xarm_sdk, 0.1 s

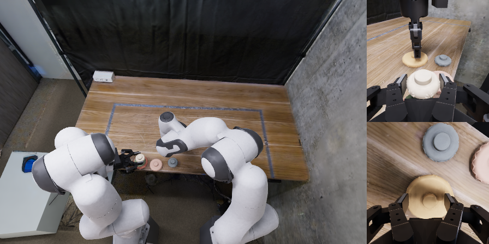R 444 85 45, -1 -1 -100, -50 87 0, 58. L 340 248 91, 38 -83 -41, -90 -43 2, 50. Camera -87 7 1215, 52 0 -86, 4 -100 2
right.set_servo_cartesian([443.5, 84.5, 44.7, -179.8, -0.9, -150.0])
right.set_gripper_position(583)
left.set_servo_cartesian([339.6, 248.3, 90.7, 177.1, -65.6, -61.8])
left.set_gripper_position(498)

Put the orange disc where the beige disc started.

right.set_servo_cartesian([449.5, 94.4, 37.4, -180.0, -0.3, -149.9])
right.set_gripper_position(582)
left.set_servo_cartesian([344.1, 259.2, 66.8, 179.4, -65.9, -64.4])
left.set_gripper_position(98)
